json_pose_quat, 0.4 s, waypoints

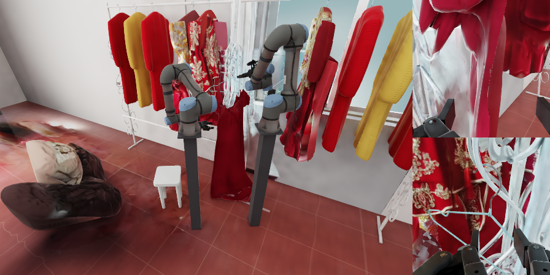R 510 -154 1281, 72 59 -36, 63 -77 1, 39. L 440 81 850, 8 -99 -8, -100 -8 0, 87. Camera -1251 210 1756, 85 -3 -52, -5 -100 -2
{"right": {"position": [0.510, -0.154, 1.281], "rotation": [0.188, -0.775, -0.278, -0.535], "gripper": 0.039}, "left": {"position": [0.440, 0.081, 0.850], "rotation": [0.458, 0.540, -0.500, 0.499], "gripper": 0.087}}

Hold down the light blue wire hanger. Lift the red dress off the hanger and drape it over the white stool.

{"right": {"position": [0.520, -0.147, 1.279], "rotation": [0.189, -0.775, -0.278, -0.535]}, "left": {"position": [0.441, 0.066, 0.844], "rotation": [0.459, 0.541, -0.500, 0.497]}}
